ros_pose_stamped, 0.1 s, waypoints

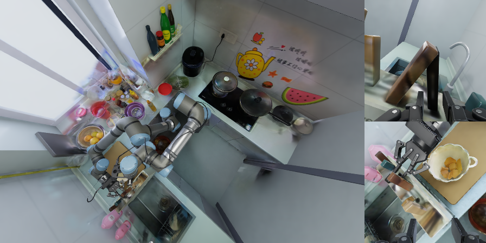R -549 370 419, -34 37 -86, 94 16 -30, 50. L -726 494 263, -64 -73 -22, -74 53 41, 29. Camera -372 -5 1201, 27 3 -96, 2 -100 -3
right_pose: {position: {x: -0.5492, y: 0.3704, z: 0.4191}, orientation: {x: -0.646, y: -0.717, z: -0.023, w: 0.259}}
right_gripper: {position: 0.0500}
left_pose: {position: {x: -0.7263, y: 0.4941, z: 0.2633}, orientation: {x: 0.468, y: -0.627, z: 0.128, w: 0.609}}
left_gripper: {position: 0.0292}

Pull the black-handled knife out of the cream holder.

right_pose: {position: {x: -0.5492, y: 0.3704, z: 0.4189}, orientation: {x: -0.646, y: -0.718, z: -0.023, w: 0.259}}
right_gripper: {position: 0.0503}
left_pose: {position: {x: -0.7420, y: 0.4762, z: 0.2586}, orientation: {x: 0.467, y: -0.626, z: 0.130, w: 0.611}}
left_gripper: {position: 0.0298}
